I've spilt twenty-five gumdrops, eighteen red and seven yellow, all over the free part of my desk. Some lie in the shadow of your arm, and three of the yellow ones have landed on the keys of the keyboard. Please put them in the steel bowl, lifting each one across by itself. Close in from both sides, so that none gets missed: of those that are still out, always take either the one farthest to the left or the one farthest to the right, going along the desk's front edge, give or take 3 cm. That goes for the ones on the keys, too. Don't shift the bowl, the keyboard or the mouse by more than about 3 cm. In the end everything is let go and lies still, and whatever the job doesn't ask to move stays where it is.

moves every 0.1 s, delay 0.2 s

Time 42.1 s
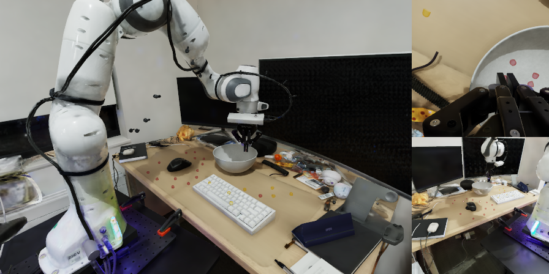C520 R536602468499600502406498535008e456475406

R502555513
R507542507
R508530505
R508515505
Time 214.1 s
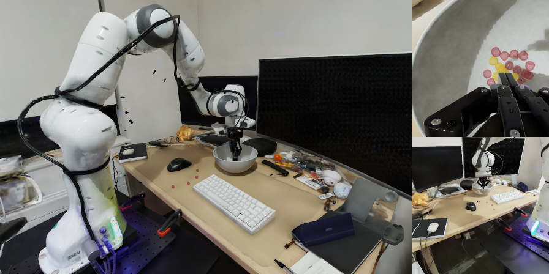C520 R530622477499600494485506599005e456484421

R510501514506498499495
R508499513507498500495
R507500512506498500495
R506500511506499500495
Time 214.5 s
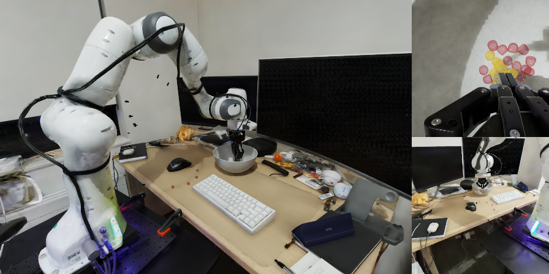C520 R532623478500600495485505599005e458487422

R506501508505499500495
R505501505504499500495
R503502503
R501501502
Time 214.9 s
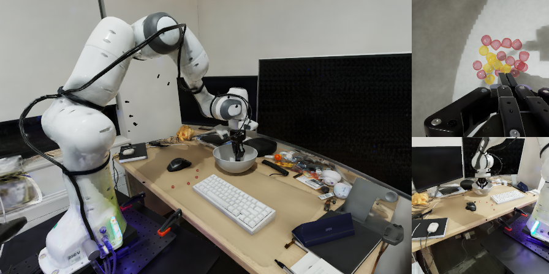C520 R533622481500600500483500599005e459487422

hold
hold
hold
hold
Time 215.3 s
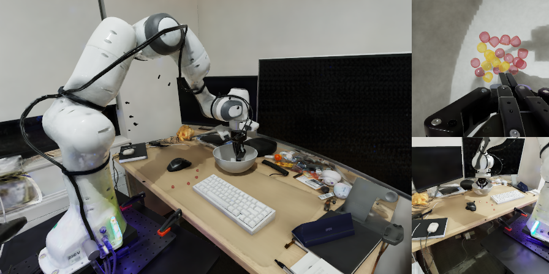C520 R533623481500600501483499599005e459487421

hold
R499500499499501500526
R499500499499501500526
R497493498499501500524
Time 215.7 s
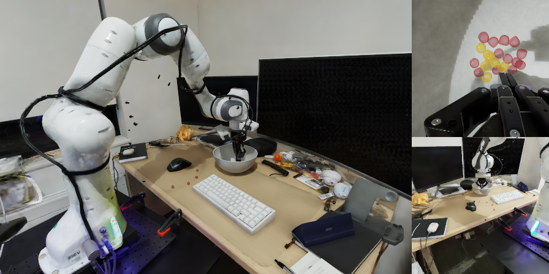C520 R533623481500600501483499599007e459487421

R494486496499501500514
R486470492499501500505
R478454487
R461439477
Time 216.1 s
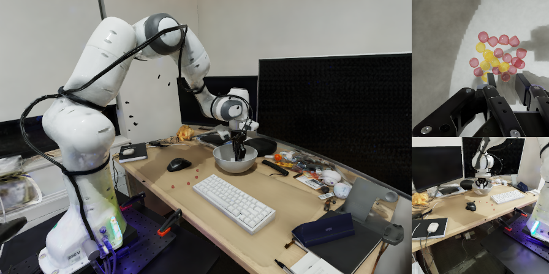C520 R534622482500600501483499598031e458485420

R447429466
R431433455
R420441447
R411463441
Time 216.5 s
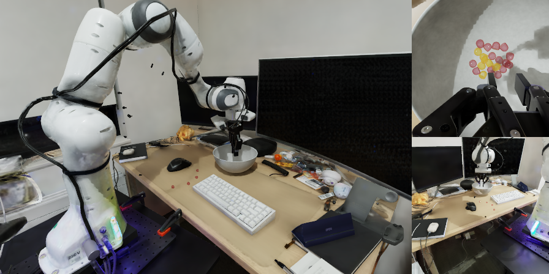C520 R526606480500600502483498598030e450476413

R407483438
R409506438
R414521442
R424532449
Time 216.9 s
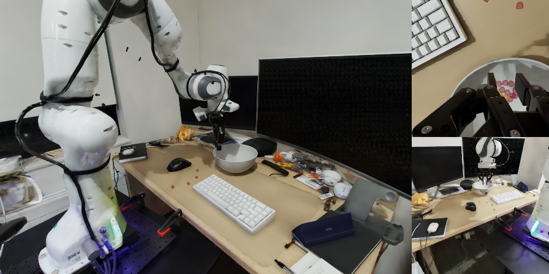C520 R500600464498600500483500599030e437464399

R433537456
R446534466
R456531473
R468522481
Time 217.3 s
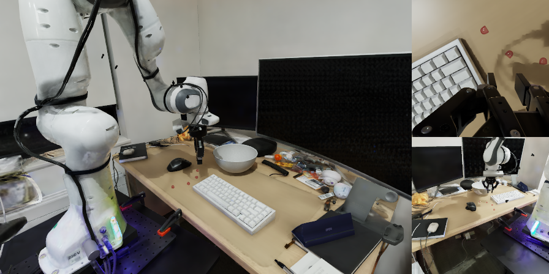C520 R484610454498600499483500599030e432461393

R476517486
R485510492
R491505495
R494502498
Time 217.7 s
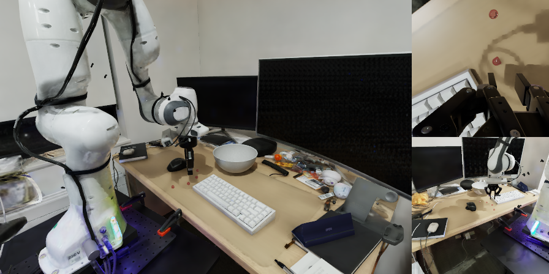C520 R476617449499600500483500599030e432462394

R495500499
R495500499
R495500498
R495500498
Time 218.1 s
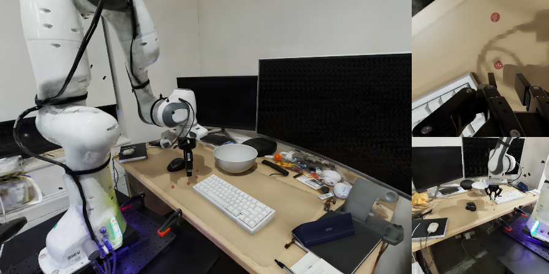C520 R476617449499600500483500599030e432462394

R496499498
R497498499
R499498500
R500497500
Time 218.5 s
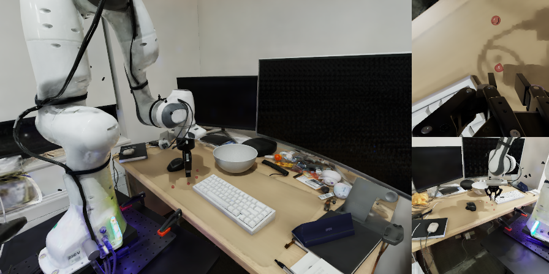C520 R475618448500600499484501599030e432462394

R500497500
R500497500
R500498499
hold
hold
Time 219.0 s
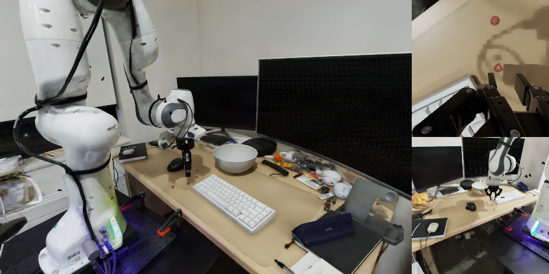C520 R475617449500600500484500599030e431462394

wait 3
R501505500
R502510501
R502518502
R503527502
R503532503
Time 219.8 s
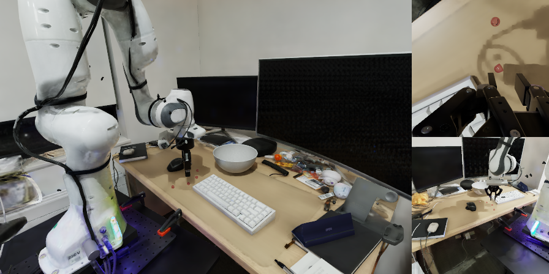C520 R475617448500600500484500599030e432462395

R503534503
R503531503
R504526504
R505520504
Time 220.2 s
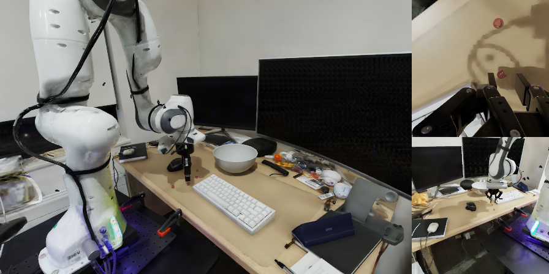C520 R474625448500600500485500599030e435464400

R505516503
R506512503
R506509503
R506508504
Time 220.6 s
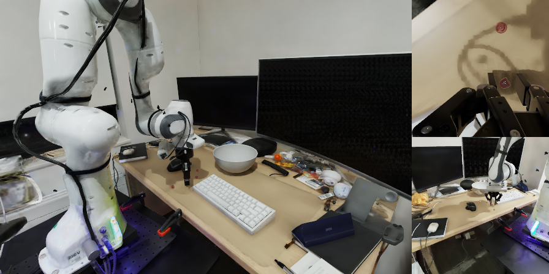C520 R473628447500600499484501599030e437466403

R506507504
R506507504
R506507504
R506507503
R505506502
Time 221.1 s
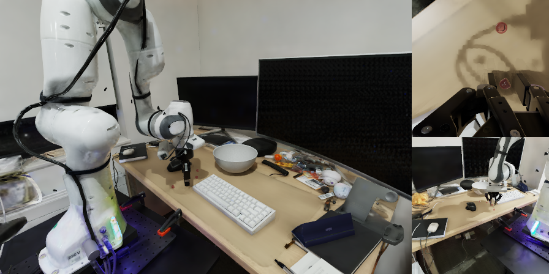C520 R474628448500600500484500599030e438466405

R503504501500499500469
R501502501500499500469
R499500501500500500473
R499499499500500500483
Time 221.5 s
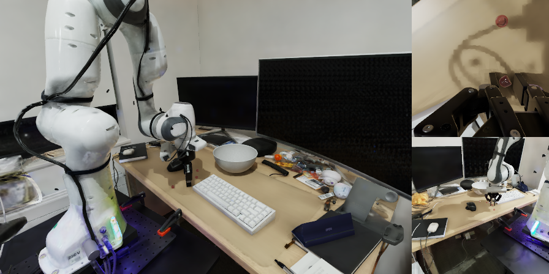C520 R475630449500600500483500599013e439467406

R499499498500500500491
R499499498500500500491
R499499498500500500491
R499499498
R499499498
R499499498
R499499498
hold
R499499498
hold
R499499498
R499499498
R499499498
R500491499
R502482500
R509461503
R515442506
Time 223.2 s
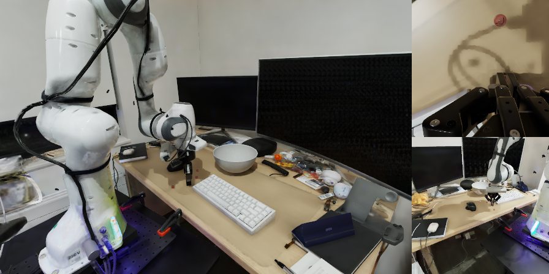C520 R475629449500600500483500599009e437466404

R529424513
R541414519
R556420526
R568431529
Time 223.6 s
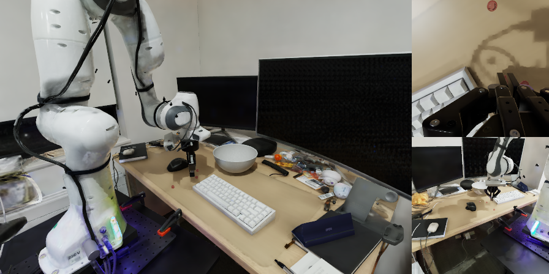C520 R484611454500600501484499599009e433462396

R579456533
R586478536497500500491
R587508540496500501491
R587532542496500502491
